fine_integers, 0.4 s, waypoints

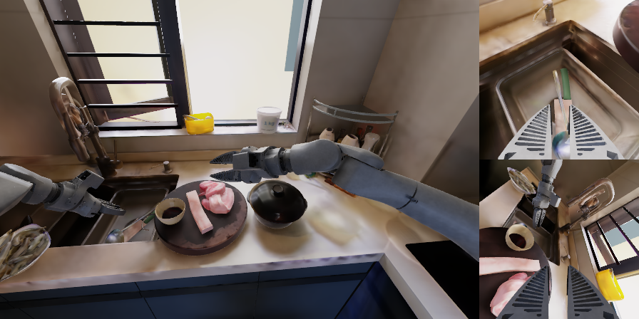R 551 97 217, 44 79 -42, 65 4 76, 34. L 579 491 -6, 50 -25 -83, -52 -85 -5, 32. Base. Camera 46 23 580, 84 -1 -54, 0 -100 1
55107,9671,21716,-13542,-22466,-16689,3413,57934,49055,-592,27884,-8040,8741,3207,0,0,0

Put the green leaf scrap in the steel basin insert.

55105,9667,21715,-13536,-22475,-16708,3480,62109,36166,5610,24868,-10699,9477,3398,0,0,-2
